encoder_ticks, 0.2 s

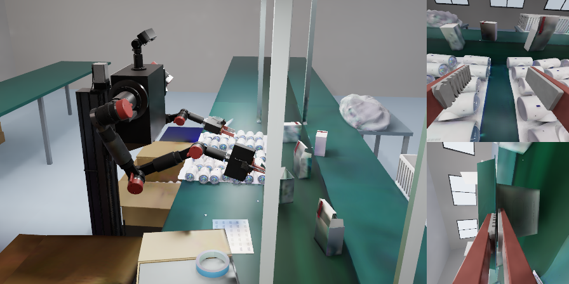R joints 109 -106 -93 -93 -24 41 92, 574 -211 178, 95 -5 -30, -30 -9 -95, 2. L joints -51 -90 105 -141 27 35 -20, 396 408 131, 93 1 -36, 2 -100 2, 70. Camera 530 -1771 871, -10 93 -34, 99 11 0
3294,839,986,987,1778,2519,3089,2,1470,1029,3246,447,2350,2448,1825,70

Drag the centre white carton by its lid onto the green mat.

3181,948,962,878,1876,2502,3091,1,1470,1029,3246,447,2350,2448,1825,70
